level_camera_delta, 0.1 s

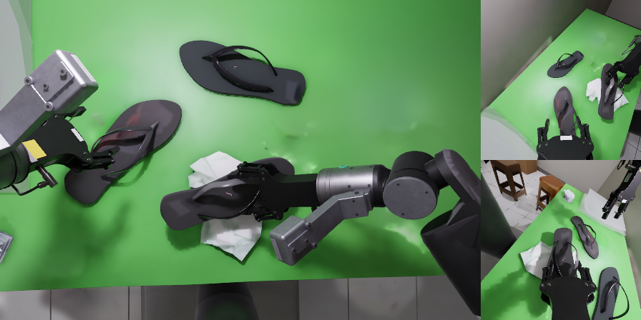R 58 592 -40, -76 64 -7, -33 -29 90, 59. L -167 538 53, 36 89 29, 62 0 -78, 69. Camera 689, 9 100 2, 100 -9 0

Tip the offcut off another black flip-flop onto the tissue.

R493499501500500500460 L500500500500500500501
